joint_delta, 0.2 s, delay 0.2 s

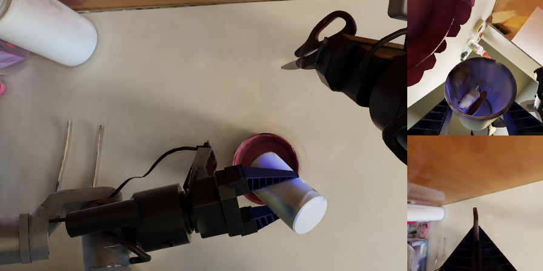R joints -25 -42 -4 -114 -62 80 -52, 464 -200 236, 58 44 -69, -3 -83 -56, 6. L joints -47 36 -89 -92 63 -21 -19, 281 -147 122, 27 -94 -20, 63 1 78, 66. Camera 303 -200 861, 7 24 -97, 2 -97 -24

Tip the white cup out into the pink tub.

R500500500500500500500494 L460506456521509449366459
